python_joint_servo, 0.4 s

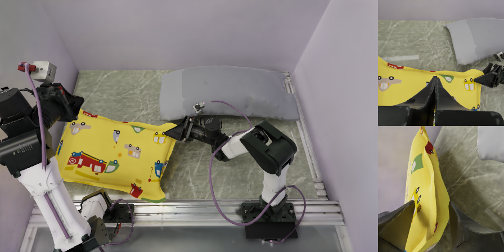R joints 40 109 40 62 -23 55, 292 68 127, 44 89 -12, 43 -32 -84, 49. L joints 27 54 90 -58 39 5, 233 308 428, 93 -23 -30, -18 -97 17, 0. Camera -175 6 965, 51 -1 -86, -1 -100 1
right.servo_j([0.705, 1.902, 0.698, 1.077, -0.403, 0.965])
right.gripper.move(0.049)
left.servo_j([0.479, 0.942, 1.575, -1.020, 0.679, 0.081])
left.gripper.move(0.000)

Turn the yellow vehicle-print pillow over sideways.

right.servo_j([0.711, 1.699, 0.671, 1.038, -0.428, 0.651])
right.gripper.move(0.007)
